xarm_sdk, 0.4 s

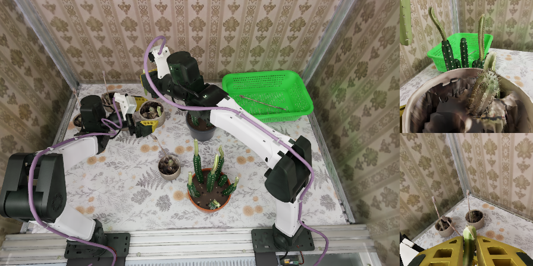R 417 124 363, 63 73 -26, 70 -68 -21, 10. L 384 131 223, 36 -93 -10, -93 -36 -1, 83. Camera -91 -12 840, 54 -3 -84, -3 -100 2
right.set_servo_cartesian([416.9, 124.3, 362.7, -140.7, -70.6, 8.3])
right.set_gripper_position(88)
left.set_servo_cartesian([384.0, 131.2, 223.1, -173.4, -84.4, -75.5])
left.set_gripper_position(763)

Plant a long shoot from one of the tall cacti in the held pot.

right.set_servo_cartesian([409.5, 134.0, 337.7, -148.3, -68.3, 16.5])
right.set_gripper_position(52)
left.set_servo_cartesian([384.1, 131.3, 223.0, -173.5, -84.4, -75.4])
left.set_gripper_position(663)
